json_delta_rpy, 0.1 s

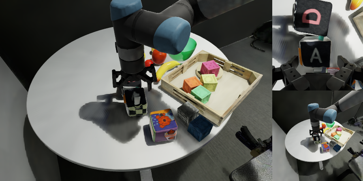R 537 403 107, 0 -1 -100, -30 -95 1, 85. Camera 134 550 547, 66 -24 -72, -42 -91 -8

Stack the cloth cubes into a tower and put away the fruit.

{"arm": {"position": {"x": 1.6, "y": 2.5, "z": -11.8}}}
